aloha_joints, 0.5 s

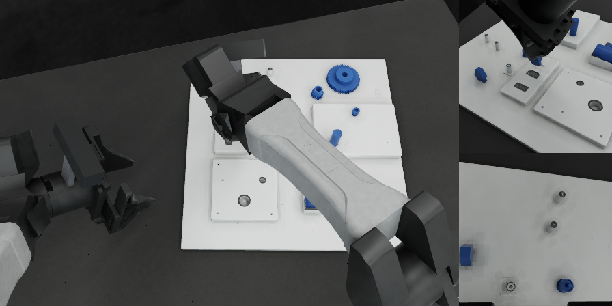R joints 19 139 123 -46 28 23, 535 -132 58, 55 -31 -78, -25 -95 19, 10. L joints -6 120 87 -18 58 45, 471 76 90, 25 -88 -41, -96 -28 1, 73. Camera 169 6 763, 42 -11 -90, -27 -96 -1
[-0.105, 2.091, 1.513, -0.305, 1.010, 0.794, 0.99, 0.335, 2.419, 2.153, -0.810, 0.493, 0.404, 0.13]

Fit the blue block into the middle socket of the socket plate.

[-0.105, 2.091, 1.513, -0.305, 1.010, 0.794, 0.99, 0.350, 2.443, 2.165, -0.798, 0.504, 0.432, 0.00]
